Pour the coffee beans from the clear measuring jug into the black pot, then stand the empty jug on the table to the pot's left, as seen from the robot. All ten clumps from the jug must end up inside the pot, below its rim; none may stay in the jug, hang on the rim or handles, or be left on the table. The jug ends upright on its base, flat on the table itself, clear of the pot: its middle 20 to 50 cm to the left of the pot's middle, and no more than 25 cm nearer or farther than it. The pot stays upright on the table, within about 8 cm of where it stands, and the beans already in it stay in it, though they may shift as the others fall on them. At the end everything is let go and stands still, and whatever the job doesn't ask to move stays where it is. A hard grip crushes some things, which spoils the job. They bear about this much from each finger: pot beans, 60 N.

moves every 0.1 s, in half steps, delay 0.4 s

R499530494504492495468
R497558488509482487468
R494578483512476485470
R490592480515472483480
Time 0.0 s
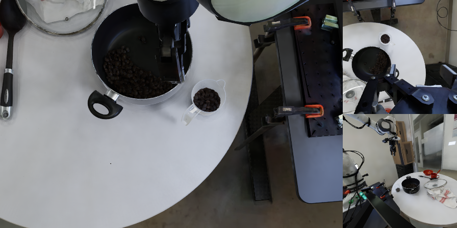C579 R505649300513596476492477403088e612555321

R484596482515470483489
R477596482514470484500
R474568488510478489500
R473570491511476491500
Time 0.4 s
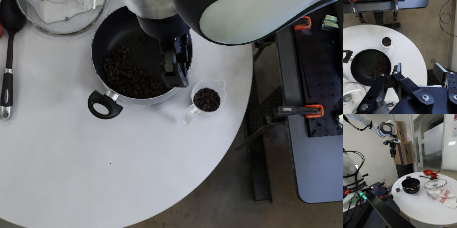C579 R507656298520596480496480402063e607555320

R473572491513474490500
R475582487513472487500
R478566488511478491500
R476572489510478489500
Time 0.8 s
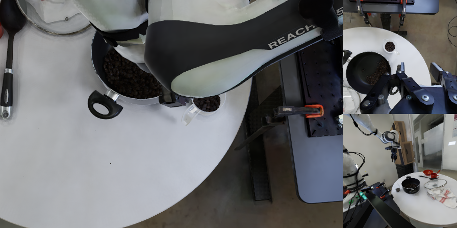C579 R507670295531595489506486401056e595557317

R478578490510474489500
R476586489511472488500
R478568490509478492500
R476574489510476489500
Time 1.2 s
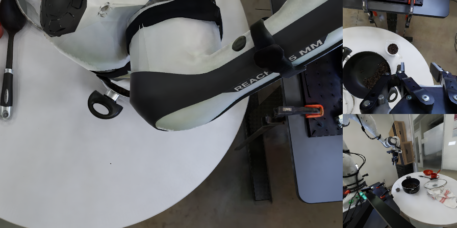C579 R507682293538592498517491402056e583560314

R479578492510474489500
R479588492512472485500
R481568493510478489500
R481572493510476489500
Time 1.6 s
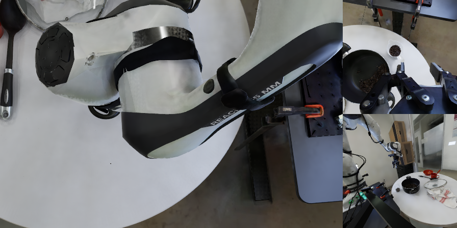C579 R507692292544590506526494404056e574564311

R482576494510474486500
R485580495512472485500
R489590497513470483500
R493596500514468482500
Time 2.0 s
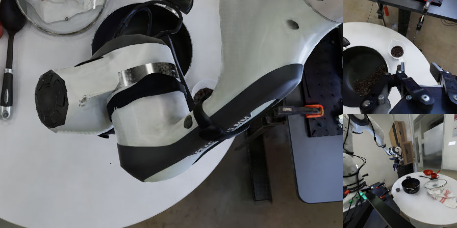C579 R507703291548586515536497407056e565571307

R494590501516470481500
R496588505515468479500
R495582508515470479500
R495574510514472482500
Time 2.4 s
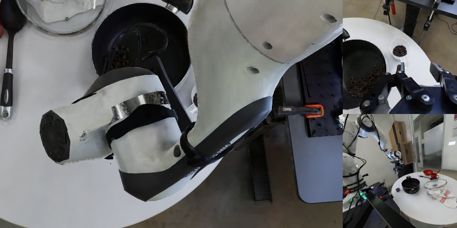C579 R507717290551581528548499412056e555580302

R492552510512478485500
R493542511510480486500
R491530513510482489500
R492524514508484490500
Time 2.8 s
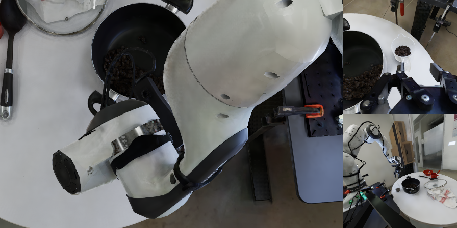C579 R509729291553575539559500419056e548590297

R492520514508486490500
R492516514507486493500
R491514513507488493500
R491512513507488493500
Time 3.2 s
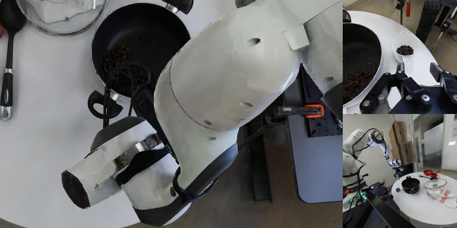C579 R510738292554570547566499425056e544598293

R491512513507488493500
R491512513506488494500
R490506511507490496500
R489500509505492497500
